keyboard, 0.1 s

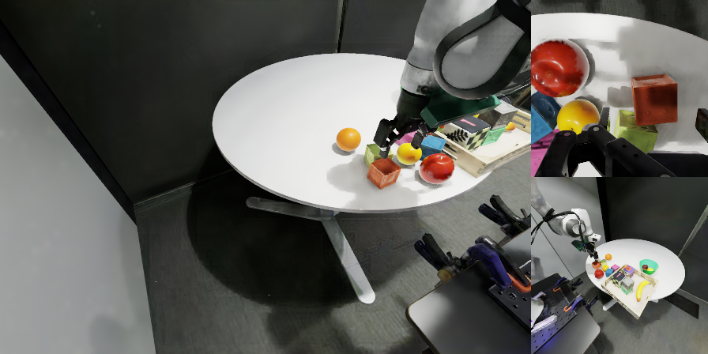R 290 426 476, 0 100 -1, -95 0 -30, 86. Camera 529, -6 71 70, 100 8 0

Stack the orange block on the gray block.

> a1 f1 s1
